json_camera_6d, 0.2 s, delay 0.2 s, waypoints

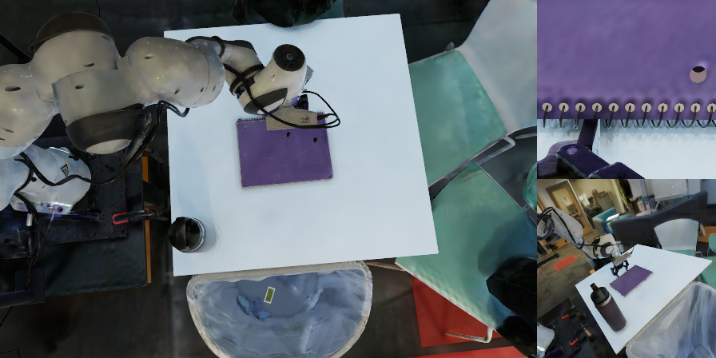R 39 -195 1173, -1 21 98, -99 10 -3, 88. Camera 1116, 0 -19 -98
{"arm": {"position": [0.039, -0.195, 1.173], "rotation": [0.104, 0.972, -0.208, -0.995, 0.100, -0.030], "gripper": 0.088}}

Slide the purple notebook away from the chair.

{"arm": {"position": [0.045, -0.168, 1.166], "rotation": [0.114, 0.975, -0.190, -0.993, 0.111, -0.028], "gripper": 0.088}}
